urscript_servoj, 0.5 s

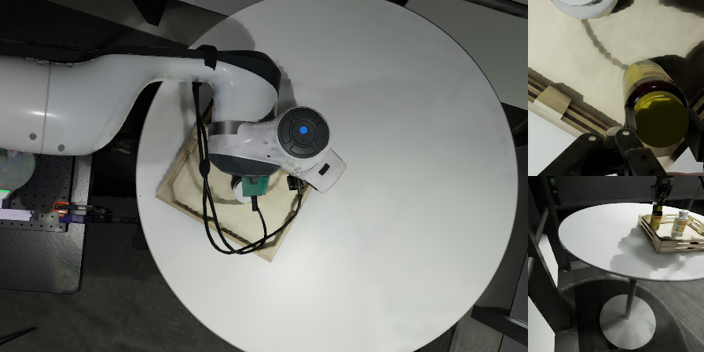R joints 4 36 -2 -84 3 119 -7, 716 33 109, 0 1 -100, -16 99 1, 39. Camera 666 -72 996, -1 7 -100, 100 7 0
servoj([0.0680, 0.6350, -0.0356, -1.4728, 0.0594, 2.0793, -0.1281])
rq_move(141)

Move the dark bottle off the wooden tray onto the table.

servoj([0.1375, 0.5691, -0.0263, -1.3722, 0.0404, 1.9158, -0.0366])
rq_move(254)
